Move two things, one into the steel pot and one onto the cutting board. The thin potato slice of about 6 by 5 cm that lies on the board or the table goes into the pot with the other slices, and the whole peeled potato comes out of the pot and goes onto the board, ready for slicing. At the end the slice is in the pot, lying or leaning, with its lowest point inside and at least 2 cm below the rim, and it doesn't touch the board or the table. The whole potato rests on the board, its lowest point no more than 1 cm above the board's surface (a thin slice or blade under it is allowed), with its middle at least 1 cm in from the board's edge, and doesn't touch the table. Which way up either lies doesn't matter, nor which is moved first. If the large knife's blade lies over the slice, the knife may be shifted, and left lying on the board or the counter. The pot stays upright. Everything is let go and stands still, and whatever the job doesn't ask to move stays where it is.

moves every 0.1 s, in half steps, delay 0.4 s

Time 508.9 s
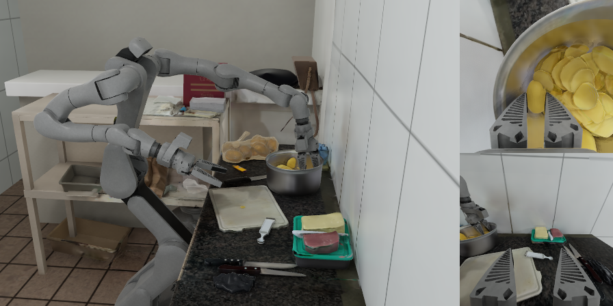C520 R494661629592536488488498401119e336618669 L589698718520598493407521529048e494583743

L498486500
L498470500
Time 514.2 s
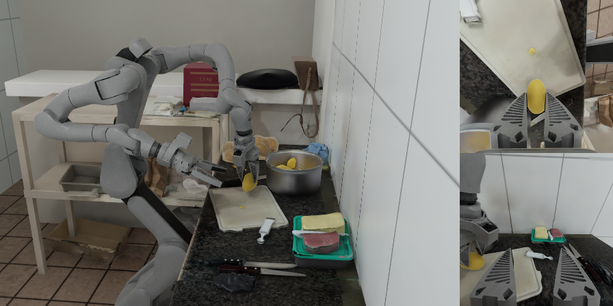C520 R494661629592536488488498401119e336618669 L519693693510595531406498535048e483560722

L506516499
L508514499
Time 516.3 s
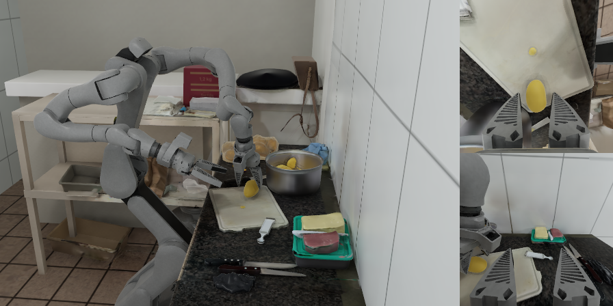C520 R494661629592536488488498401119e336618669 L520698693511594531407499536087e483564721

hold
hold
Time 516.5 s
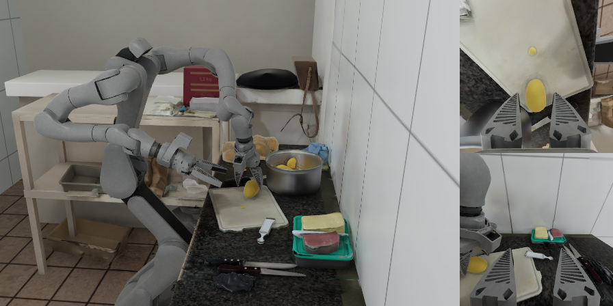C520 R494661629592536488488498401119e336618669 L520698693511594532407499536089e482565720

hold
L493456495
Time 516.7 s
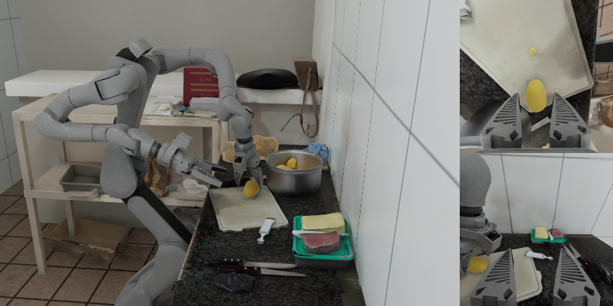C520 R494661629592536488488498401119e336618669 L520698693511594532407499536089e482565720

L487412487
L481386494
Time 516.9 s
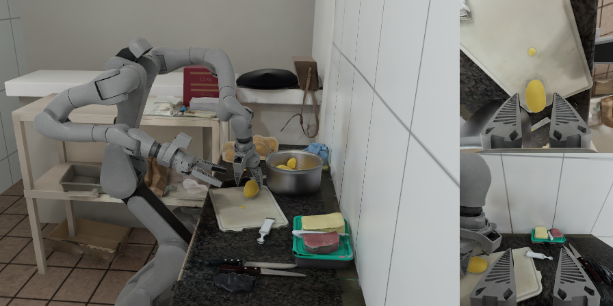C520 R494661629592536488488498401119e336618669 L519698693511594532407498536089e482565720

L479384510
L476386526
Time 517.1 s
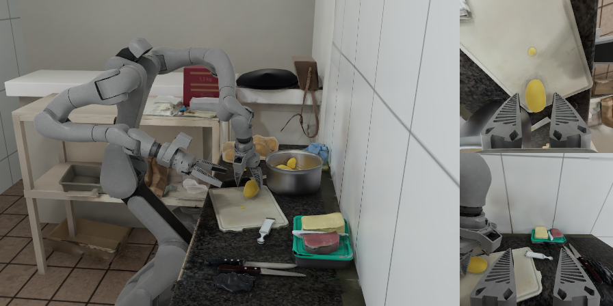C520 R494661629592536488488498401119e336618669 L518693692511594532407498537089e481561720

L475390535
L486430525
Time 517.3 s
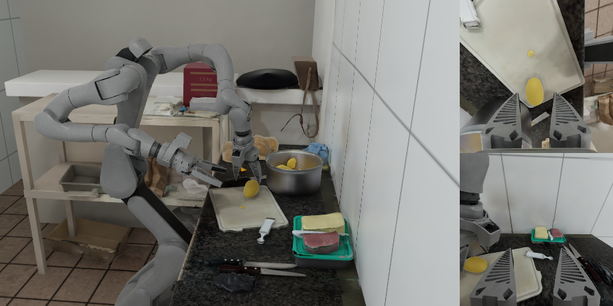C520 R494661629592536488488498401119e336618669 L516682691511594532407498537089e480553722

L497472510
L496494504
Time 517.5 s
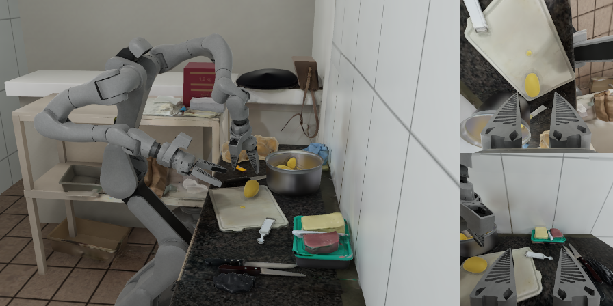C520 R494661629592536488488498401119e336618669 L514674693511594532407498537089e479546725

L494498503
L494498503
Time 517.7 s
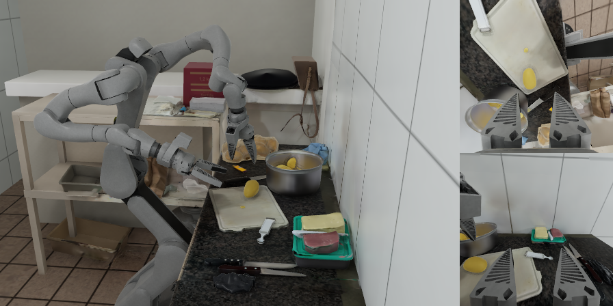C520 R494661629592536488488498401119e336618669 L513666695511594532407499537089e478540728

L492498503
L496498500
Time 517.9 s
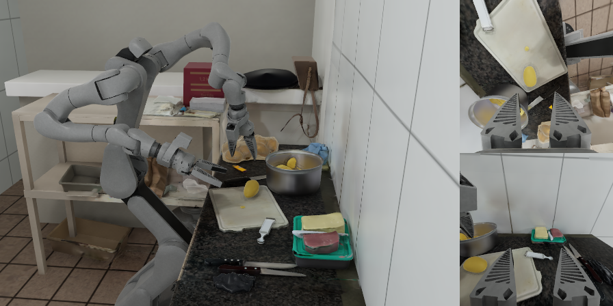C520 R494661629592536488488498401119e336618669 L513666696512594532407499537089e478540729

hold
hold
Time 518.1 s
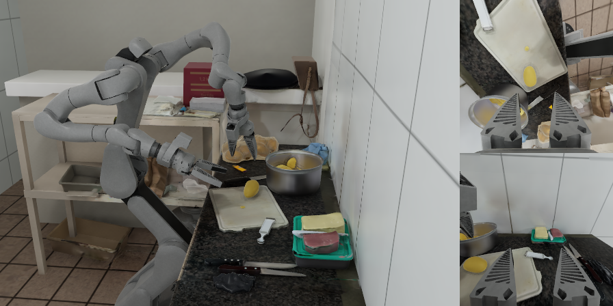C520 R494661629592536488488498401119e336618669 L513666696511594532407499537089e478540729

hold
hold
